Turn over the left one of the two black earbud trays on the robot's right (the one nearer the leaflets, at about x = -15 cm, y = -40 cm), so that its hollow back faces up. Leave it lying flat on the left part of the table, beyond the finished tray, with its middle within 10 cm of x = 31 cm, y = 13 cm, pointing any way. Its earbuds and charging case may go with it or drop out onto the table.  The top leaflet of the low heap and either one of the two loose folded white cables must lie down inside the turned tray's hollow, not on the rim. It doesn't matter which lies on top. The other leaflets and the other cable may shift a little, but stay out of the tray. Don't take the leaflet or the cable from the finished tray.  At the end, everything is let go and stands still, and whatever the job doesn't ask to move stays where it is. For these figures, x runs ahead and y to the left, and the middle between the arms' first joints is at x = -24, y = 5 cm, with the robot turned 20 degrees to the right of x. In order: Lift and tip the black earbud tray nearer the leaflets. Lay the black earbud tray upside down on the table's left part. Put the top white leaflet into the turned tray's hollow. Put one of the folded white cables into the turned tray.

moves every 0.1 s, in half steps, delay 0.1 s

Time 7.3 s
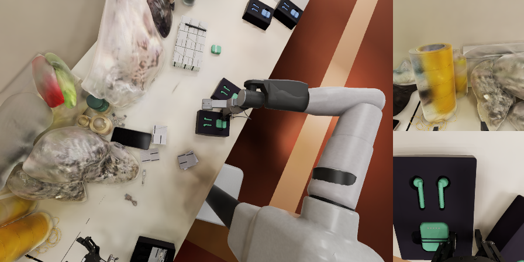C576 R573687289500600501510499600030e645587278 L429657162414528542545504589070e560650103

hold
R500500500500500500470 L500500500500500500465
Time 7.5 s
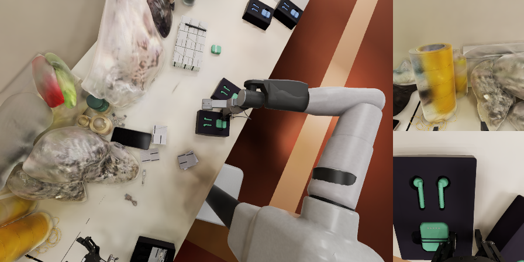C576 R573687289500600501510499600030e645587278 L429657162414528542545504589070e560650103

R500500500500500500470 L500500500500500500465
R500500500500500500477 L500500500500500500477
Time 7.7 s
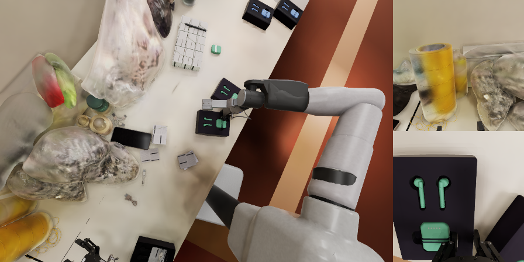C576 R573687289500600501510499600024e645587278 L429657162414528542545504589041e560650103

R500500500500500500477 L500500500500500500494
R500500500500500500477
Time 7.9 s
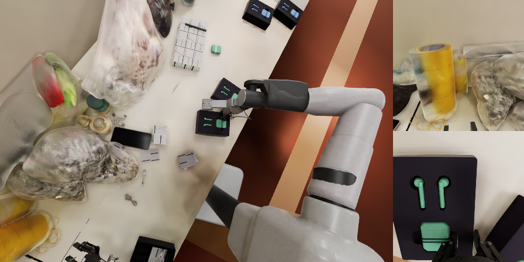C576 R573687289500600501510499600024e645587278 L429657162414528542545504589036e560650103

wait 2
L512494501506504495500
L526490503513510489500
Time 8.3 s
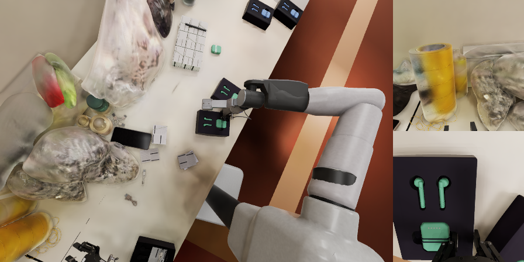C576 R573687289500600501510499600024e645587278 L430657163415529544546501589035e560650102

R499490498496500509490 L533484499518514487500
R496480497494500519490 L538484499522516482500
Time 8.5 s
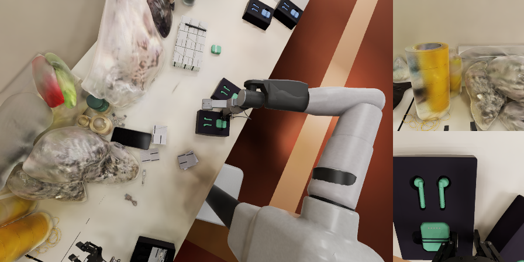C576 R573686289497600499509501600024e647587276 L433656163419530551551492586035e561650101

R496472496491502527490 L537482497524516481500
R492468488487504531490e560510441 L536482495524516481500
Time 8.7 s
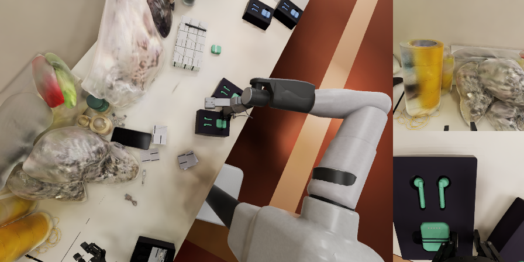C576 R571683288487599496508506599024e651587272 L438654164425531559555481581035e563649099

R486464480482504531490e553522440 L534484496523516479500
R470458472479504535490 L530486498523516479500
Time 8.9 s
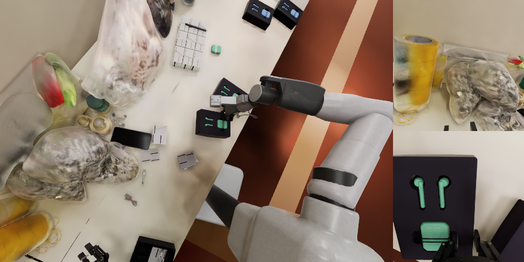C576 R571680286477597489509513599024e656588267 L442652164431531566558469575035e563649098

R461460466479502530490 L526486498522516482500
R461466457479502524490 L522488496520514486500
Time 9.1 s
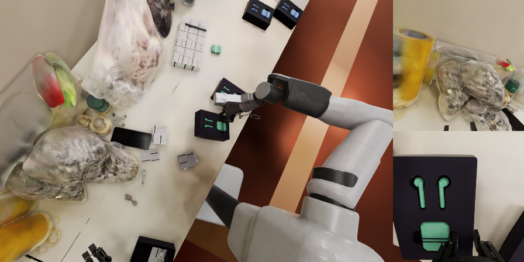C576 R567676282466592482507522597024e659589264 L445651165438529573560458568035e563649097

R464476464485500519490e509540478 L516492496514510488500
R462482461486500516490e504548480 L514496497513508489500
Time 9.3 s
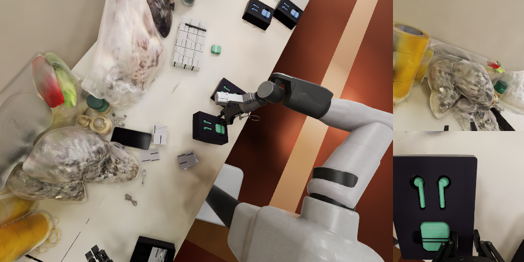C576 R564674278460589476505528596024e660592261 L447650165442527577561452563035e563649097

R451478451482500518490 L515494499514510488500
R448476445481498516490 L517494498515512486500
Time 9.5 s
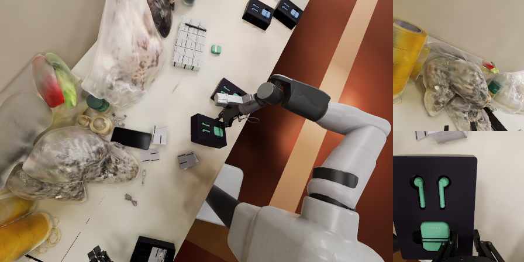C576 R559672273455584471504534594024e660596260 L449649165447525581561446558035e562648096

R467486465489498510490 L510494497509508491500
R467490465491500509490 L508494498510506493500
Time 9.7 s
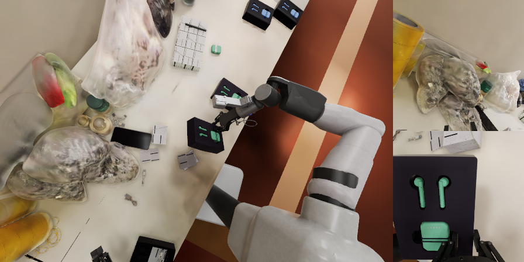C576 R555670269452581467502539592024e659598260 L450649165450524583561441553035e562648095

R456488453485500510490 L514492502514510488500
R449484443483498511490 L515494499516510487500
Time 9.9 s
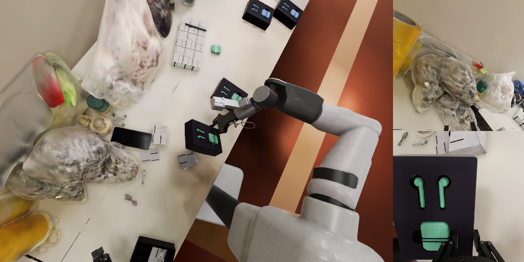C576 R551669264449578463501544590024e658600261 L452648165455522586560436548035e561648095

R463490462490498507490 L510494497510506493500
R464490460490498507490 L511496499509508491500e495492480
